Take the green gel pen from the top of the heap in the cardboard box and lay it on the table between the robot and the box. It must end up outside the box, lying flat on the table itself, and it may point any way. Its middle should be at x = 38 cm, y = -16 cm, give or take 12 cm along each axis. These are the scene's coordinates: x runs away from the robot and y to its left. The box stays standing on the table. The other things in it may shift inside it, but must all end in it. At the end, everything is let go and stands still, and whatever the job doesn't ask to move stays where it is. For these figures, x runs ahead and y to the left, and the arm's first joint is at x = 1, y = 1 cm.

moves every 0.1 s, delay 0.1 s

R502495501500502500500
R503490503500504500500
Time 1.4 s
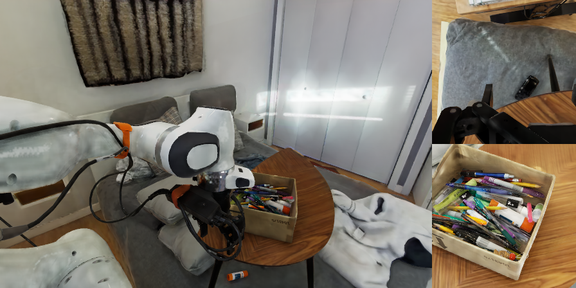C528 R501623342499598480426513566082e410533279

R509477508500511501500
R515464513499517502500
R524456520499526504500
R533453526498533506500
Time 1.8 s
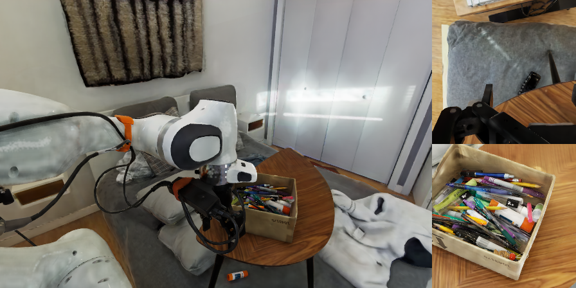C528 R502617344498598481433513573082e412532281

R539459531497538507500
R542466534496540508500
R544475536496540508491
R544481537496541508491
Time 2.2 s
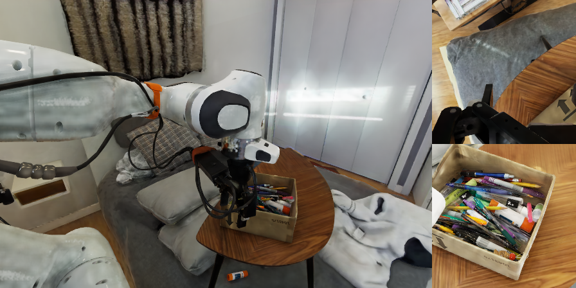C528 R512606351488598484462510592081e422525293

R544485537497541508488
R544488537497541508495
R545491537497540508491
R546494538497540507495
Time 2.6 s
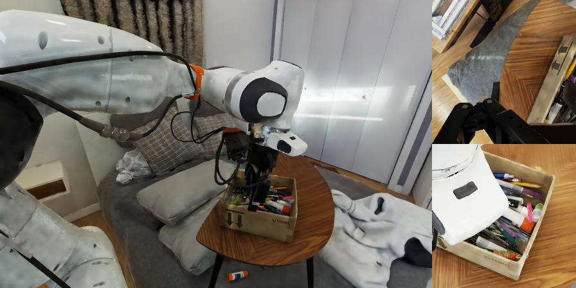C528 R524603361477597490501511599068e437521306

R548499540497540507488
R550503542498540507493
R551510542498538507488
R553516543498535507494
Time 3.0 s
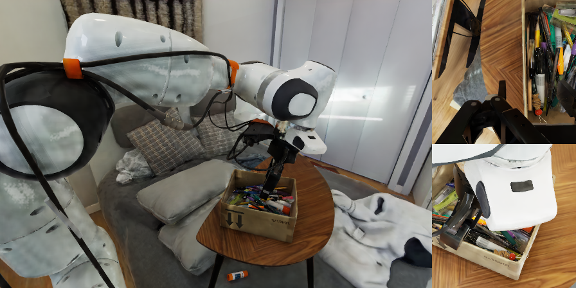C528 R536604372470596499539513591055e452522316

R547519536499524505500
R541519531499515503500
R530514522500508502500
R521507516501505501500
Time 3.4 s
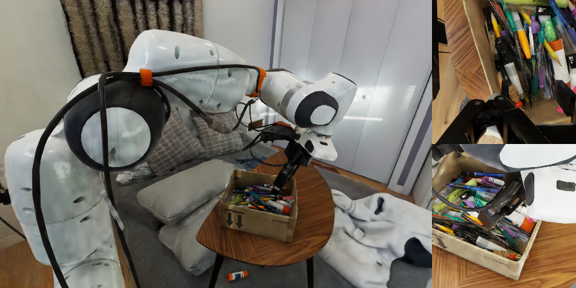C528 R548610381467594504557517580050e465526324

R513500511501503501500
R508496507501503500500
R505495505
R504495504
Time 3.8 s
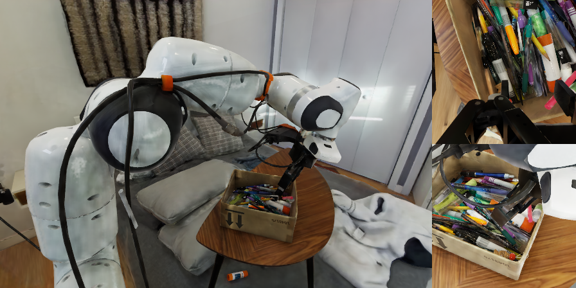C528 R551613383466594504559518579050e469528327

R503495504
R503496503
R502497503
R501498501
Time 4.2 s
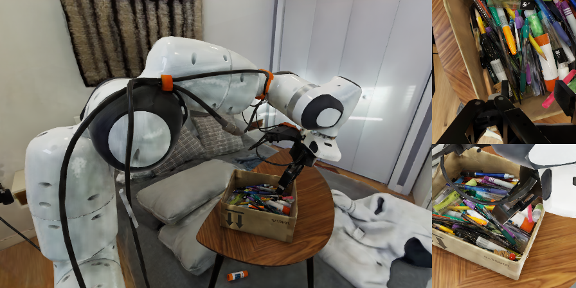C528 R552612384467594505560517578050e469528327

hold
hold
hold
hold
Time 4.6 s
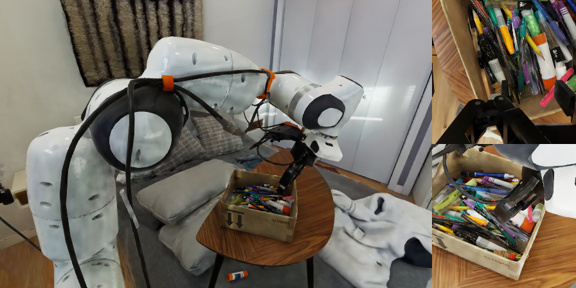C528 R552612384467594506561517578050e470528327

hold
hold
hold
hold
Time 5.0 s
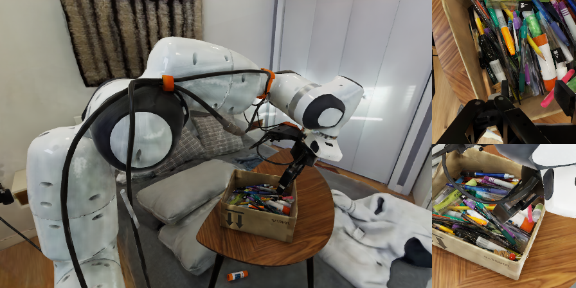C528 R552612384466594506560517578050e470528327

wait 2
R499504500500500500490
R498508501500500500490
R494519502500500500472
R491530503500500500479
R488540503501500499481
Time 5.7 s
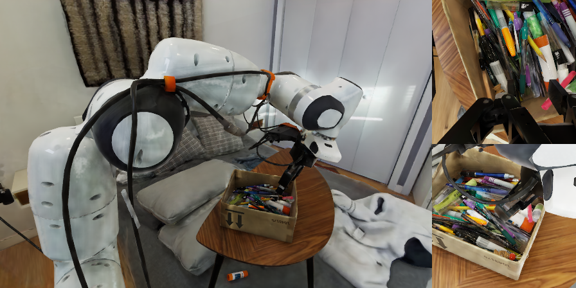C528 R551613385465594505560518578033e470528327

R487547504501500499490
R486544503
R486539502
R489529502
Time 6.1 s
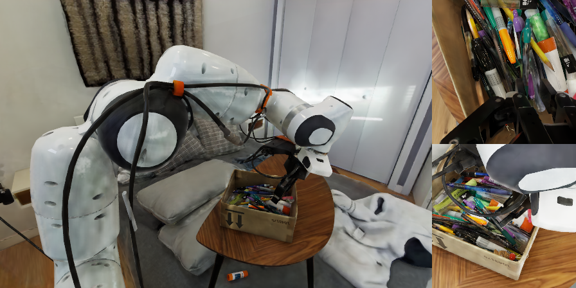C528 R548625386464593505560519578018e471529328

R491520501501499497500
R493515501501499497500
R494513501501499497500
R494512501502499497500
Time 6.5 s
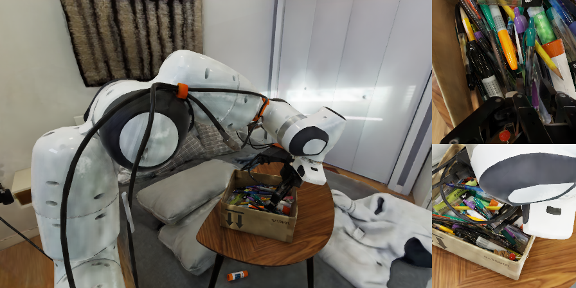C528 R546631386464593505560519577018e471529328

R494512501502499498500
R494509501
R496506501501498498500
R497504501501498497500
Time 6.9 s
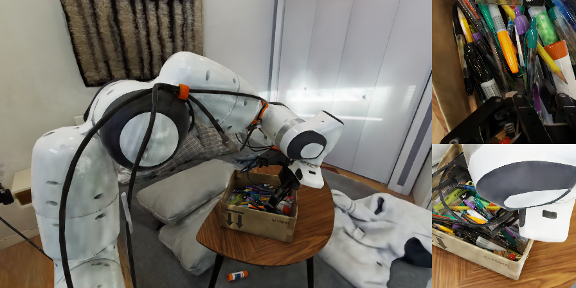C528 R545633386464593505561519577018e470529328

R498504501501498497500
R498504501501498497500
R498504500501498497500
R497503499
R497501498
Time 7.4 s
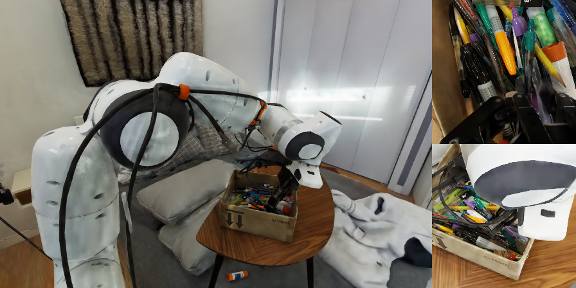C528 R545634387465593506560518578018e470529328

R498498496
R499497496
R500498496
R500499498500500500481
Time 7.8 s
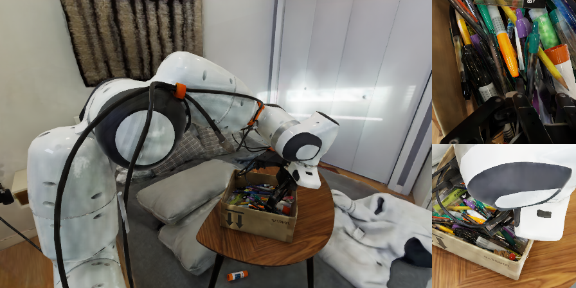C528 R544634387466594506560517578018e469528328

R500500499500500500481
R501501500500500500484
R501501501500500500491
R501501501500500500492
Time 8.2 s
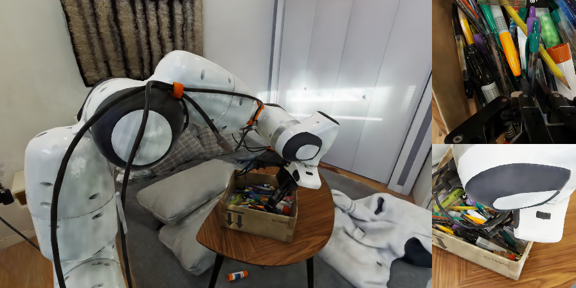C528 R544634386466594506560516578008e469528327

R501501501500500500492
hold
hold
hold
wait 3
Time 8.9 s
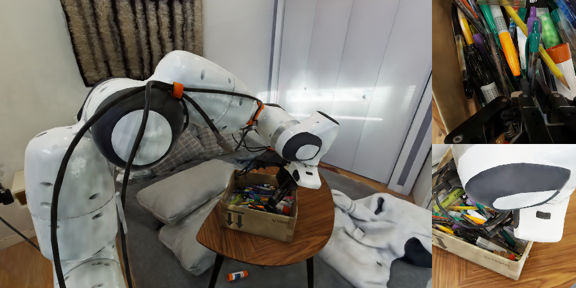C528 R544634386466594506560516578008e468528327

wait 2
R500497500
R500493500
R500482500
R500471500
R499455498501498498491
R498442495502496495491
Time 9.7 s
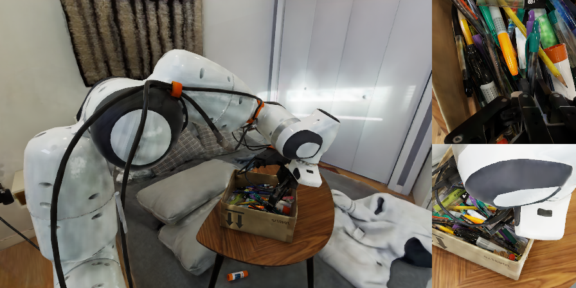C528 R545631387467594507560515579008e467527327

R496438489503494491491
R493439484503492489491
R490452481502493491491
R488466480501495494491
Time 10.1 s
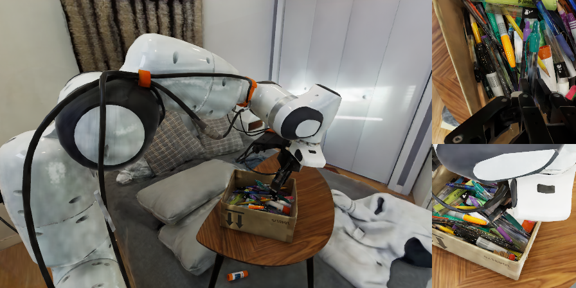C528 R546615386475596509557507582008e461525323

R489482483500497497491
R491493487
R493498490
R495500492
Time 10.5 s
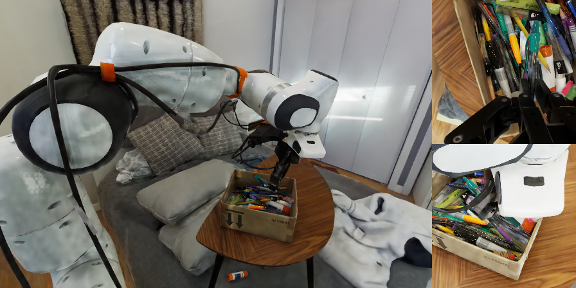C528 R544609383479597510555503584008e455523319

R496499493
R497497494
R497497495
R497496496
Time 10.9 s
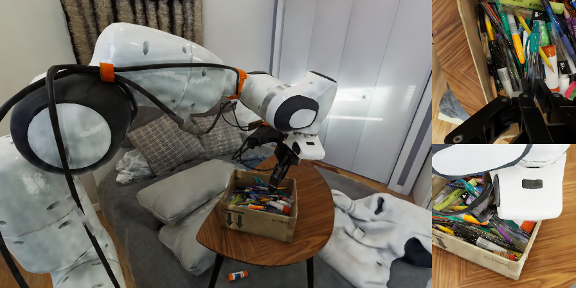C528 R544610382479597509554504584008e455523318

R497497497
R498499498
hold
hold
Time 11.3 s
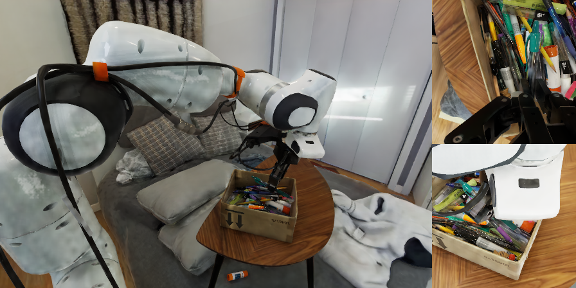C528 R543609382479597509554504584008e454522318

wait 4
R498500496500500499492
R494499490501499499492
R484498477502497495492
R476497464504494491492
R466495451507491485492
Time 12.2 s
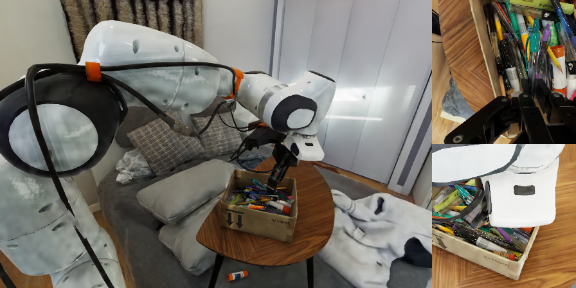C528 R541609378479597508552504585008e450522315

R457494441509489480492
R455499442510488479492
R455505445510489479491
R463523458509490481491
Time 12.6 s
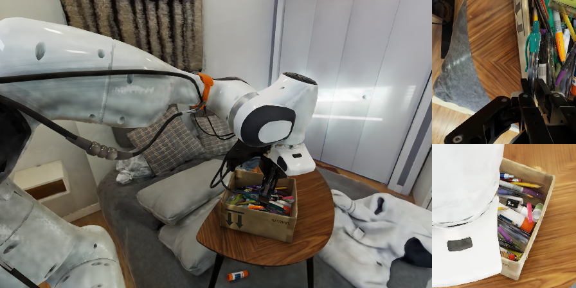C528 R532608363492599513542492590008e432522302

R472539469508491483491
R483559483506494488491
R491572493504497492491
R498573500502499495491
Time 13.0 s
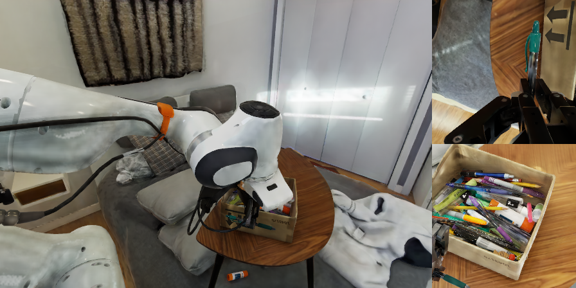C528 R524619354504598520533480592008e415527292

R503570505501500497491
R506554508
R507540510
R508526509
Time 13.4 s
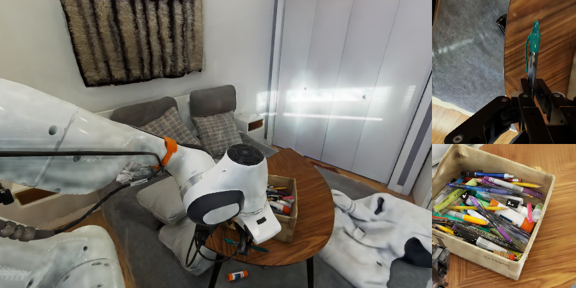C528 R522638353507598519531480593008e419526293

R508517508
R508513508503501499491
R507511507503501499491
R506508507503501499491
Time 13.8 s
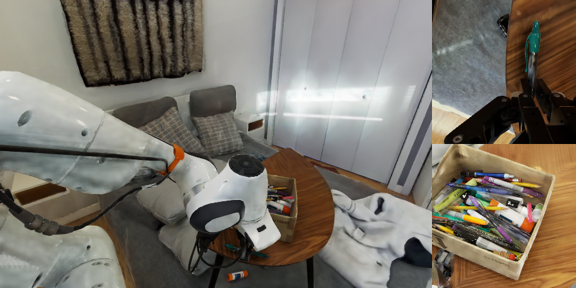C528 R523644354507598519531480593008e424524296

R505505506
R505504505
R505504505
R504504505
R504504505
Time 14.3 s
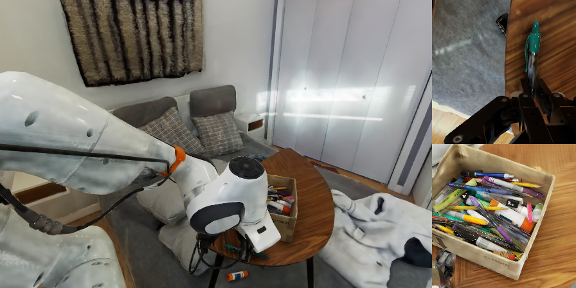C528 R523645355507598520531479593008e425524296

R503504504
R502504503
R502504502
R501504501
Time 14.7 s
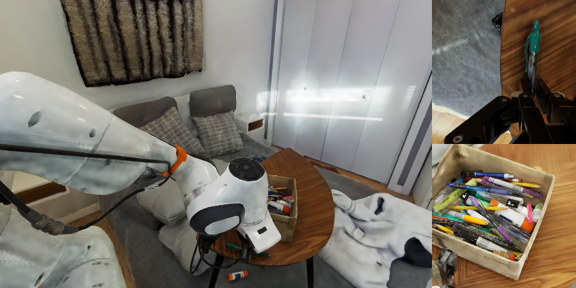C528 R524645355508597521531477592008e426524296

R501504501
R500504501
R500503501500500501514
R500503501500500501509
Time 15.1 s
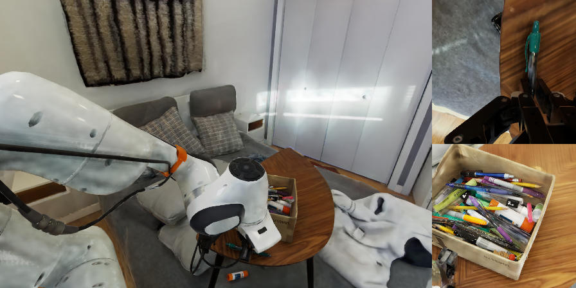C528 R524645356508597522531477592008e426524296

R500498500499500501509
R499494497
R499480495
R498467493
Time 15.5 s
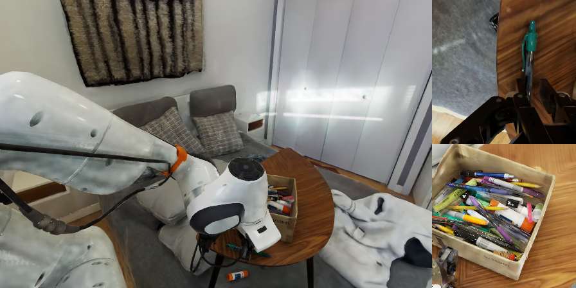C528 R524645356508597522531476592017e426524296

R499448491499500501534
R499433488499500499534
R499430487499501498540
R497432486499502498540
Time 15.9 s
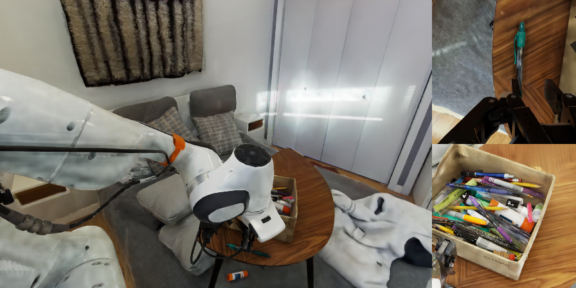C528 R524635356505597523530477593033e421525294

R496446486498502498540
R496459487497503498537
R497474488496503499529
R498483489496503499521
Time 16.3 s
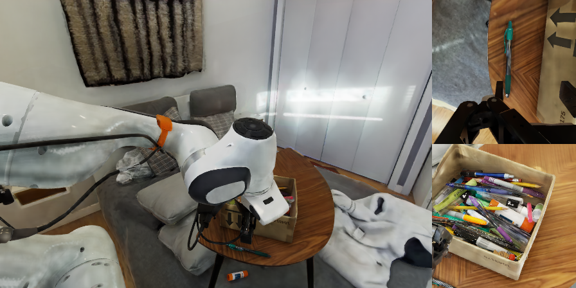C528 R523621355506597525529474592065e414528289

R499488490496503499513
R499490490496503499505
R499490490496503499500
R499490490496503499500
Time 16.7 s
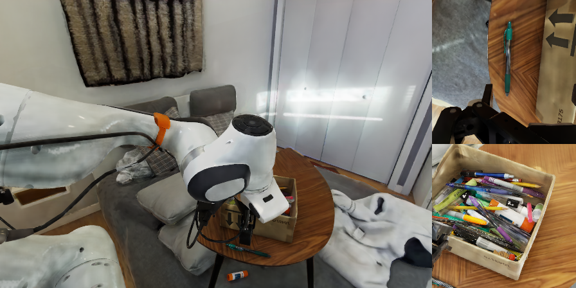C528 R523620355506597524529475592082e413529289

R499490492497503499500
R499492495
R499496497
hold
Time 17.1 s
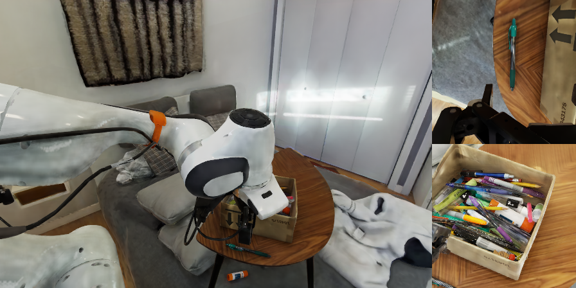C528 R523617353507597521531477592082e411530289

hold
R500502501
R500502501
R500502501
R500502501
R500502501
R500502501
R500502501
R501502501
hold
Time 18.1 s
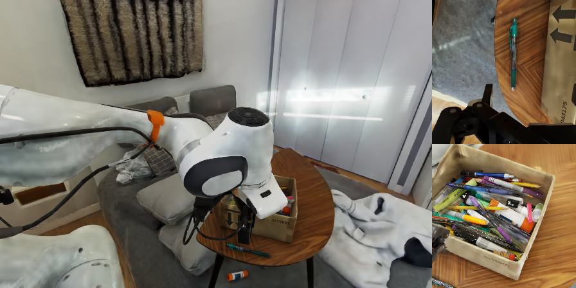C528 R523617352508597521532478592082e410530289

hold
hold
hold
hold
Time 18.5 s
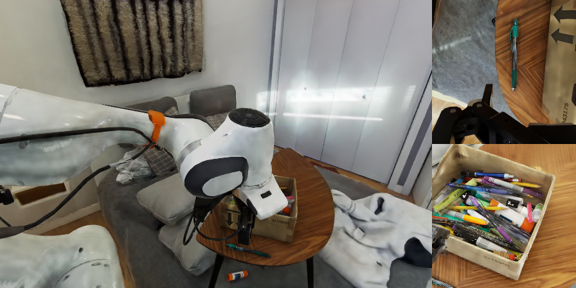C528 R523618352507598521532478592082e410530289

R501499501
R501499501
R501499501
hold
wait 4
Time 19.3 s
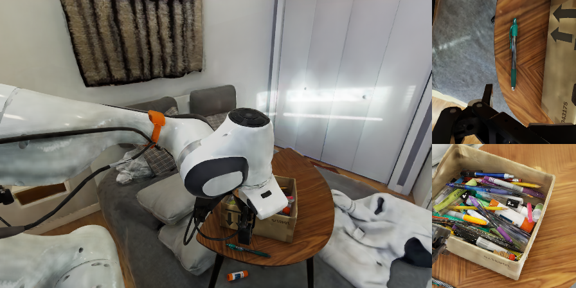C528 R523618352508597521532478592082e410530290

hold
hold
hold
hold
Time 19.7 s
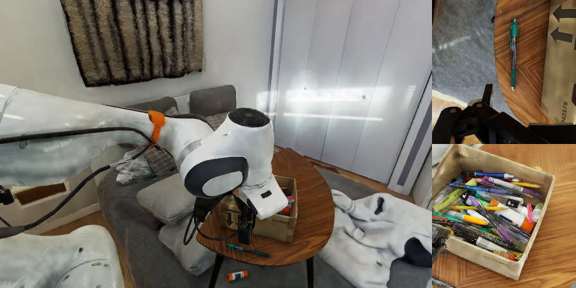C528 R523618352508597521532478592082e410530290

done
